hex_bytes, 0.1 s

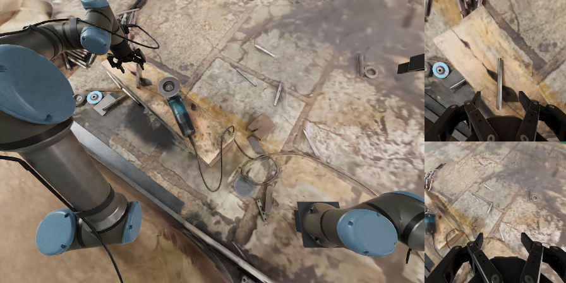R 475 332 292, -1 88 47, 100 0 3, 88. L -379 686 599, 0 100 0, 98 0 20, 87. Camera 873, 0 94 33, 100 0 0

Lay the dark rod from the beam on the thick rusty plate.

8008008008008008000008008008008008008000BB
